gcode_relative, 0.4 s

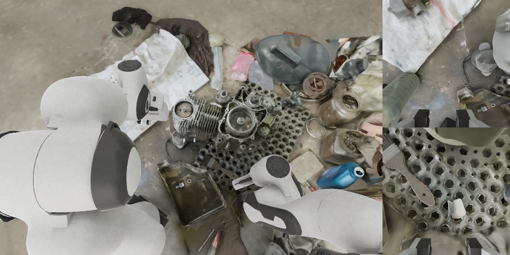R 385 -7 139, 0 -1 -100, 81 -59 0, 32. L 303 476 254, -23 -13 -97, 49 -87 0, 26. Camera 145 140 1113, 27 18 -95, 57 -82 0

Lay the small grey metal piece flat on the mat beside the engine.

T1 G91 G1 X-3.2 Y-1.1 Z9.5 A0.0 B0.0 C0.0 S33.7
T2 G91 G1 X0.0 Y0.0 Z0.0 A0.0 B0.0 C0.0 S27.2
